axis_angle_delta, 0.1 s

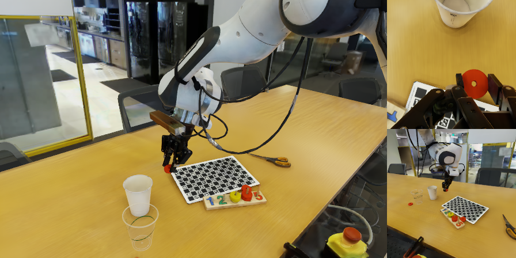R 642 -42 109, 8 33 -94, 99 -10 5, 37. Camera 105 450 593, 60 -68 -42, -74 -68 4

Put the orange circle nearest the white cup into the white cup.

position: -0.9 5.4 4.7; rotation: -0.94 0.31 -0.11 9.8; gripper: 0.0
